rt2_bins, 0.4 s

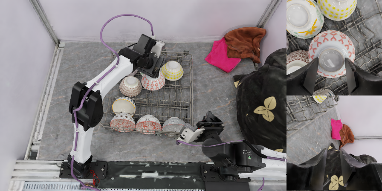R 178 -202 218, 93 25 -26, 33 -27 91, 29. L 427 8 154, 43 -43 -80, -57 -81 13, 50. Camera -143 26 978, 48 2 -88, 2 -100 -2

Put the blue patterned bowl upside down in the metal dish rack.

0 128 128 128 128 128 128 171 129 127 94 131 132 127 212
